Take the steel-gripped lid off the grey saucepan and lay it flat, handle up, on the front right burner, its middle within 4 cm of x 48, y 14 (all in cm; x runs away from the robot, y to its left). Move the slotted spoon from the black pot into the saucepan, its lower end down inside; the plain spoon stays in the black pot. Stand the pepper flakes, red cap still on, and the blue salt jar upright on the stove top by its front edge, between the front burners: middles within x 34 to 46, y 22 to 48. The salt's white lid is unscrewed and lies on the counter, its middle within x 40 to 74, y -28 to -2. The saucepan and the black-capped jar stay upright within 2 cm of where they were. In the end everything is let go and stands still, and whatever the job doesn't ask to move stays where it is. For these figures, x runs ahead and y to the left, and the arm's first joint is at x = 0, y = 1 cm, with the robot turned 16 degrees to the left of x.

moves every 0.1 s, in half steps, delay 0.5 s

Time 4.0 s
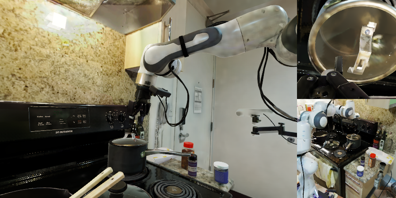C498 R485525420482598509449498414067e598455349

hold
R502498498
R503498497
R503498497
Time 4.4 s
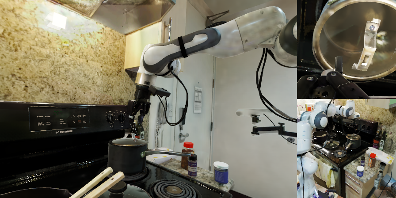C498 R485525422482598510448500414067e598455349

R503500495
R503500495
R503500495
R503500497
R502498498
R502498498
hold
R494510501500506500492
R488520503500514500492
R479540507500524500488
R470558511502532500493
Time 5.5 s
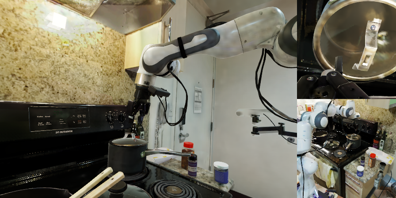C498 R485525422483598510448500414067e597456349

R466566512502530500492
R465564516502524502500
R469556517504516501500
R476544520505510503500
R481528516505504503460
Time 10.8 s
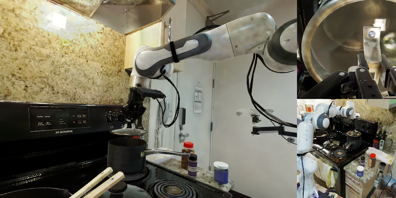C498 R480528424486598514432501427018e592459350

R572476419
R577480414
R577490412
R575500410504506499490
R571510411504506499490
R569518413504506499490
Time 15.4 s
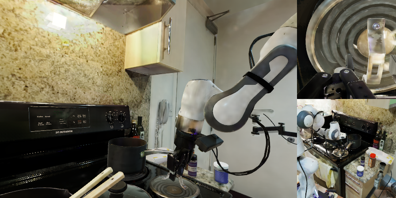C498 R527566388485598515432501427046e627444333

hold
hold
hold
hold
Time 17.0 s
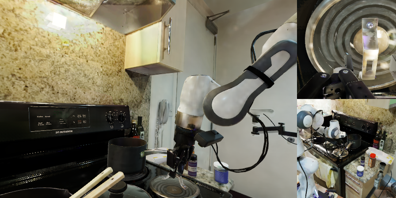C498 R526561386486598512431499428050e630443332

R442446439472500512500
R440446441472502512507
R436448442472502512500
R432450443474502514507
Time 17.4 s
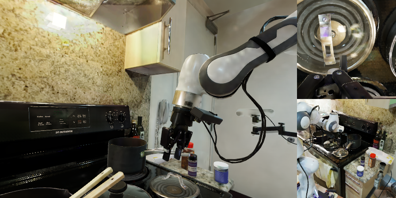C498 R518544374478598499429483432061e636443330

R430452443474502514500
R429454446474504512508
R429454446474504512500
R427452446472504510507
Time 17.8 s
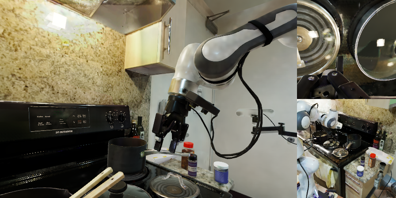C498 R511536365473596488429472436069e636443330

R427452446472506510500
R425452447472506510507
R425452447474506512500
R431456454475506509505
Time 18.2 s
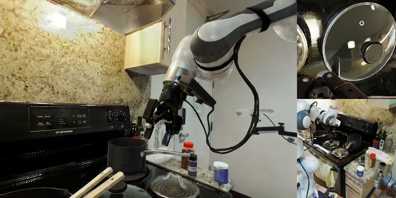C498 R503528356467592478430461440077e635443330

R436462459477506509500
R452476476483506506500
R465490489489504504500
R475500497492504502500
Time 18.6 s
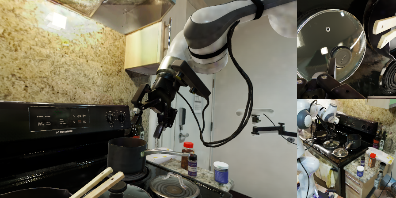C498 R495519347462587468431451447084e632443331

R480504500494502501500
R482504500494502501500
R482502502495502503500
R484504501
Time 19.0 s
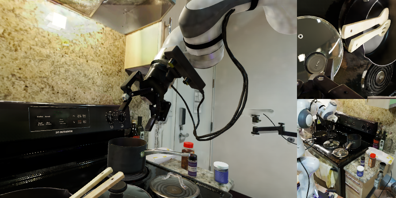C498 R489514341459583463432445451087e630443331

R489504504
R491502506
R495500507
R497498507
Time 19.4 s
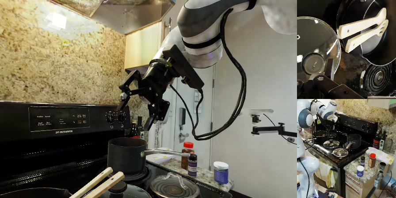C498 R488514341459583461432444453087e629443331

R499498504
hold
hold
hold
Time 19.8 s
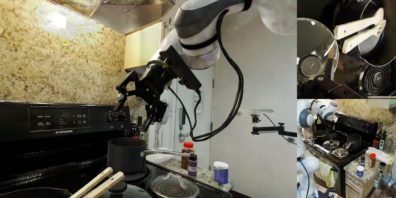C498 R487515341459582460432443454087e627444331

hold
hold
R504514501493502506494
R504526501488506511494
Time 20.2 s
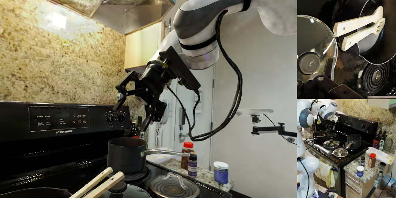C498 R486515342458582461432443453087e627444332

R506552507480510519485
R508572509473512524490
R508584507468514530481
R505590505466514532489
R497590497466514532480
R488586492466514532489
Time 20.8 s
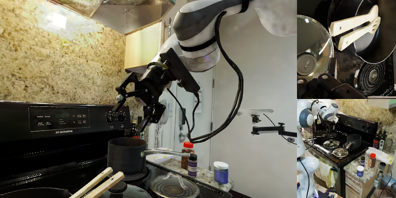C498 R485516342454578458434438457079e627444332

R475574481475512526486
R465564471480508519500
R461546461488502511500
R459534460493498506500
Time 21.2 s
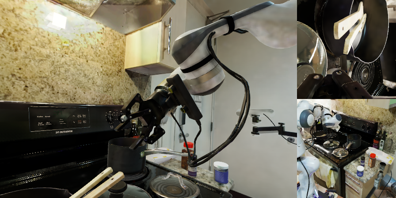C498 R484528343438558448445420476057e624444333

R457522462
R454516465
R464510475
R476508485
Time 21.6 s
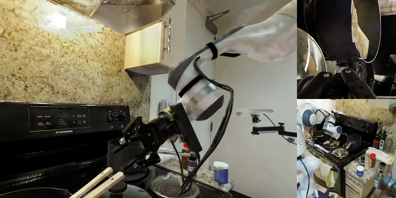C498 R481538341428545447453412489043e618445334

R486504493500500500460
R491502496500500500460
R493500495500500500460
R495500495500500500470
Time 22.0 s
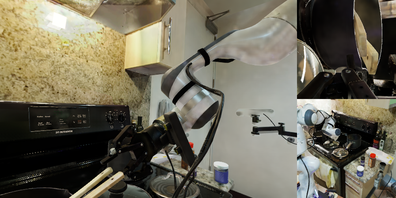C498 R476541336428543446455411490043e612447334

R495500495500500498480
R497502497500500498490
R497500497500500498491
R498498498500500500491
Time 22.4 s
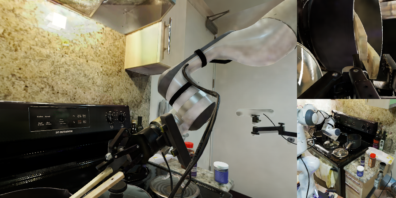C498 R474542335428543445455411490024e610447334

R498498498500500500491
hold
hold
hold
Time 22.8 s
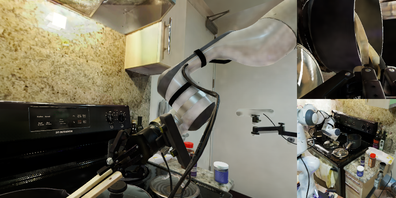C498 R474542335428543445455411490008e610447334

hold
R502480502
R505458503
R510420506
R516388507
R524366507
R530358508
R532384507
R534414505
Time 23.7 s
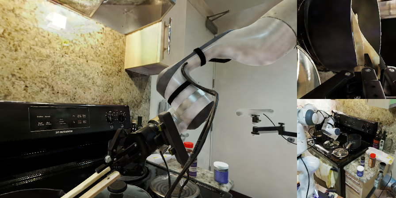C498 R473540335428542446455411491008e611447333

R529454504
R526484505
R521502504
R521508504
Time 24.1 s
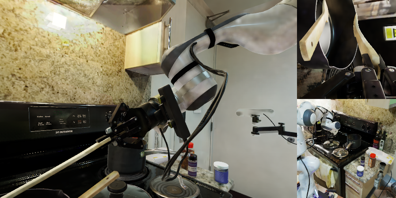C498 R472522336427542445456411491008e618445333

R519508504
R519508504
R519506504
R516504501
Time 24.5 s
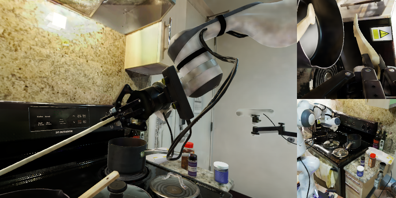C498 R474513336427541445457410492008e624444333

R514500497
R511496496
R507496496
R503496497
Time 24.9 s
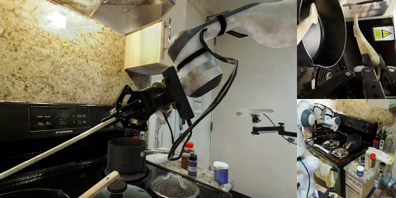C498 R474514337427542446455411491008e624444333

hold
hold
hold
hold
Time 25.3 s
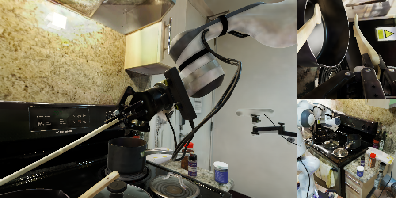C498 R476514337428543446455411490008e625444333

R508496519500502498492
R519490539502506498492
R532482561503508497492
R541474575503510497492
R548470580503512497492
R552468579503512497492
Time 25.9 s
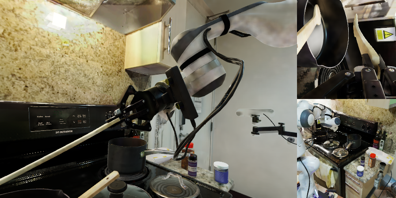C498 R476514337428543446455411490008e627444333

R551470575504510499492
R551470573504510499492
R551472573503510497492
R551472573503510497492
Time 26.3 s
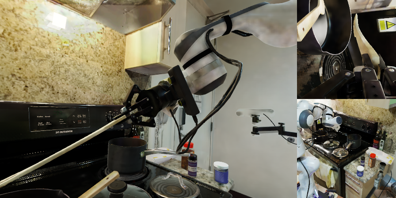C498 R480512345427546450452413490008e629443333

R551472573503510497492
R551470573503510497492
R551470573503510497492
R549470573503510497492
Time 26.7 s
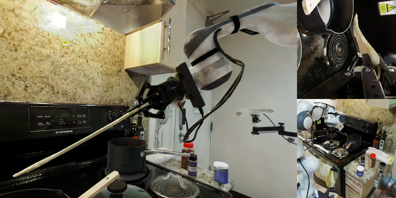C498 R487508359424548457450414491008e636443333

R549470573502510498492
R549470573502510498492
R549468573503510497492
R547468574504510499492
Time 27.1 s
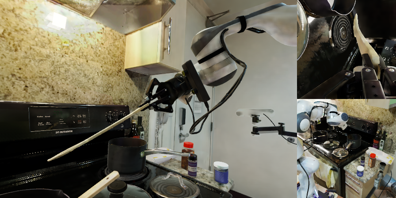C498 R494504370423551462448415491008e641443332

R545466574504510499492
R543464577504508499492
R544466579503508497492
R542466581503510497492
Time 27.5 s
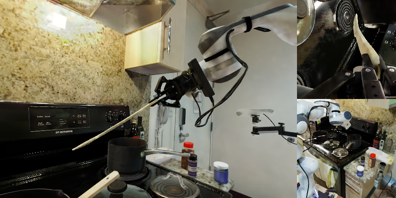C498 R501501381422553468446416492008e645444331

R539470584503510497492
R537474584505510497492
R535482587505508497492
R534486589505508497492
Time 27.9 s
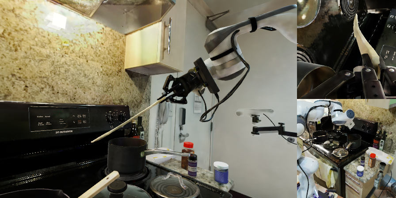C498 R509497392421555474444417493008e648444330

R528500592505508497492
R523512595505510497492
R510534592505508497492
R501552588507508496492
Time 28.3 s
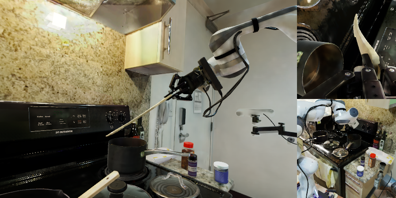C498 R517494404420557480443418495008e650444329

R486568577509508496492
R474578569509510496492
R463584555510510498492
R460590543510510500492
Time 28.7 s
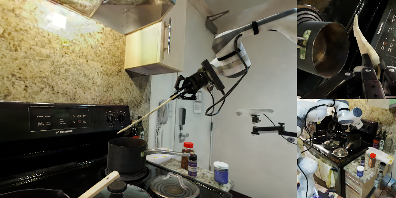C498 R524495416420559487441419498008e648444330

R455592530509508502492
R453590520507504503492
R460564515507502503492
R465558516507502503492
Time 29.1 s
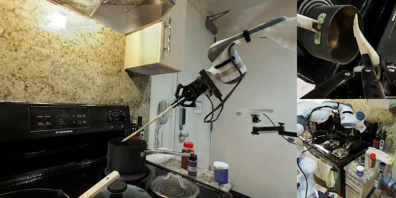C498 R525505424422562492438422499008e643444334

R467550515507502505492
R468546513505502505492
R472536512505500505492
R474532514507500503492
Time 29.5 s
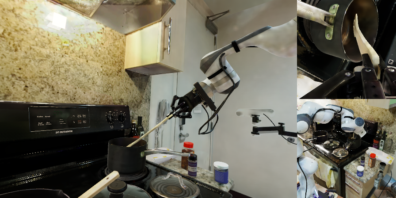C498 R521519426423563495437423499008e637444337

R477528515507502503492
R477526515507502503492
R477522515507502505492
R478522513507502505492
